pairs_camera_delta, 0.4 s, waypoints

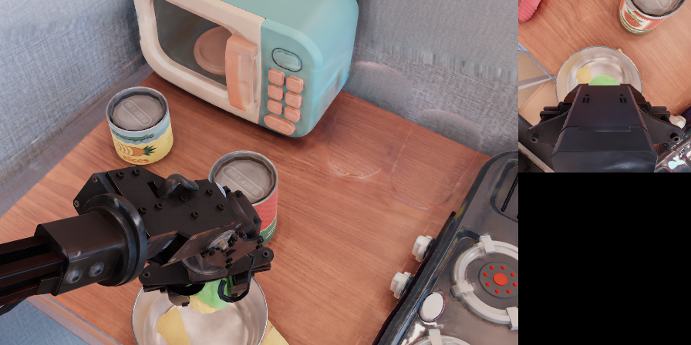R -43 91 570, -7 40 91, 98 -15 14, 34. Camera 609, 0 -60 -80

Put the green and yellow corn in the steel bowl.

position x=-8 y=+5 z=-4 rotation rx=+1.1 ry=+1.0 rz=-0.6 grip=-34
